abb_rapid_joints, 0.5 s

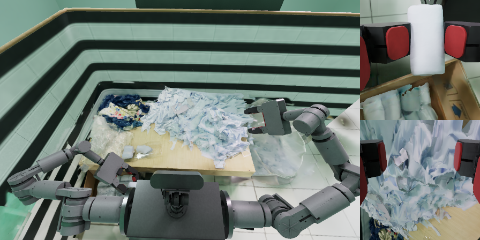R joints 41 33 5 -93 -79 -95 -65, 548 -456 664, 55 16 -82, -79 -21 -57, 106. L joints -114 -14 142 -114 -111 65 80, 224 304 311, -23 -63 -75, -96 25 9, 12. Camera -113 -12 1471, 63 1 -78, 3 -100 1
T_ROB_R: MoveAbsJ [40.6,33.5,5.2,-93.4,-78.7,-94.8,-64.8], vmax, fine, tool0;
T_ROB_R: g_MoveTo 106.0;
T_ROB_L: MoveAbsJ [-114.2,-14.1,142.4,-113.7,-110.8,64.9,80.3], vmax, fine, tool0;
T_ROB_L: g_MoveTo 12.5;

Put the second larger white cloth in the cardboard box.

T_ROB_L: MoveAbsJ [-114.8,1.3,156.9,-115.1,-118.0,52.9,90.4], vmax, fine, tool0;
T_ROB_L: g_MoveTo 3.8;
